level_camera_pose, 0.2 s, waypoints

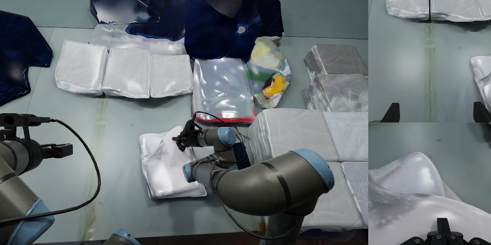R 45 1003 422, -66 71 25, 36 1 93, 0. L -317 616 222, -2 88 48, 100 -1 5, 87. Camera 1051, 8 89 46, 100 -9 0
R511751355434571525536501593000 L421654305498588548600499505087

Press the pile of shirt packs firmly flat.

R509747354434571525536501593000
